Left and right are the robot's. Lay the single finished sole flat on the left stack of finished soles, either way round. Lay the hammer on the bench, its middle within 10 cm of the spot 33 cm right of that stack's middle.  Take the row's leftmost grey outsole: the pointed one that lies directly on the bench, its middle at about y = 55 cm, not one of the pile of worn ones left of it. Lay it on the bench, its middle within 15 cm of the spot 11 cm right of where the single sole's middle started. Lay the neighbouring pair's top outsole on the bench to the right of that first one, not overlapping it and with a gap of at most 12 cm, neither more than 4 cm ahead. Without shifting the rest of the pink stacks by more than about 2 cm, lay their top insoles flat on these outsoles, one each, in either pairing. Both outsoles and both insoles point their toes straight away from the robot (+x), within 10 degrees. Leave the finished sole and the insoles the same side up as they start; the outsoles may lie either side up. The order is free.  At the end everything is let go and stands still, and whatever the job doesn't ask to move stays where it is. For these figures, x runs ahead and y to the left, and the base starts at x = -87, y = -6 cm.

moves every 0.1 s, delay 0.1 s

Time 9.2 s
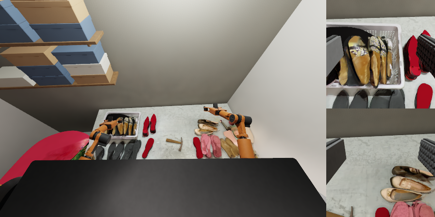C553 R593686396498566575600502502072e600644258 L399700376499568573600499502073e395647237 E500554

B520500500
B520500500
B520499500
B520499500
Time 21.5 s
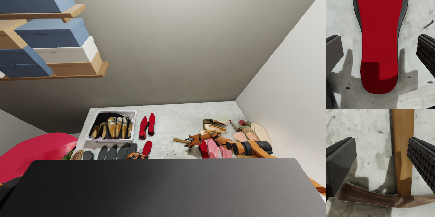C554 R556767345451587510521500598054e595631291 L455770316507597524595501468073e407649243 E500554

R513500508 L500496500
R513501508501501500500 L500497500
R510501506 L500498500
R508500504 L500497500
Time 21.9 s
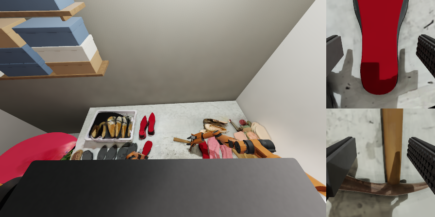C554 R559766346451587511521500598054e596632291 L453770314507597524595501468073e405651240 E500554

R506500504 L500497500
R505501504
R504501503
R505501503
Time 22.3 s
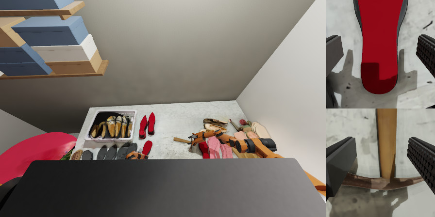C553 R561763349451587512522499597054e596630292 L452766317508597524594501467073e403649243 E500554

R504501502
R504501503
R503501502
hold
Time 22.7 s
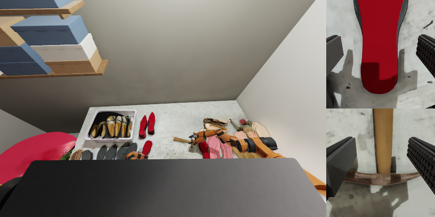C553 R563763349452587512522499597054e597629293 L452765317508597524594501467073e403649242 E500554

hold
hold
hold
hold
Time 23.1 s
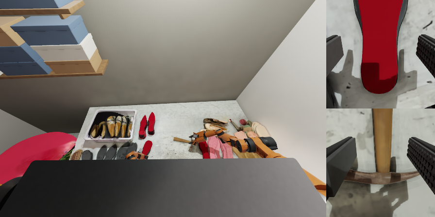C553 R563763350452587512522499597054e597630293 L452765317508597524594501467073e403649242 E500554

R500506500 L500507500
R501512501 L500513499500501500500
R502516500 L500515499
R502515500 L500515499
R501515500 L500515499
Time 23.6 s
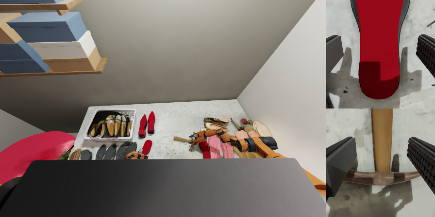C553 R563763350451587511521499598054e598630294 L453766315508597524595501467073e404650240 E500554

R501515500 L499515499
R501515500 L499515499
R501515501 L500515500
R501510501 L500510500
